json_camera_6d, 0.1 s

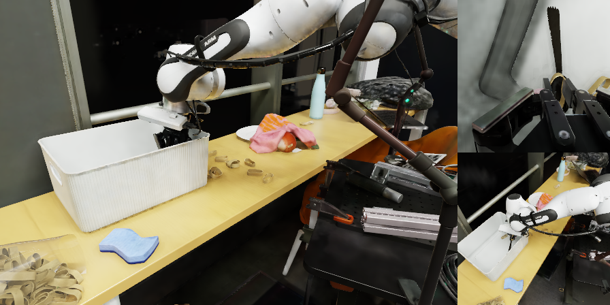R -169 38 905, -15 93 34, -90 -27 35, 22. Camera 430, 0 -93 -38
{"arm": {"position": [-0.169, 0.038, 0.905], "rotation": [-0.412, 0.251, -0.876, -0.899, -0.270, 0.346], "gripper": 0.022}}

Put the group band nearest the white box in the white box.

{"arm": {"position": [-0.176, 0.041, 0.902], "rotation": [-0.412, 0.247, -0.877, -0.898, -0.271, 0.346], "gripper": 0.000}}
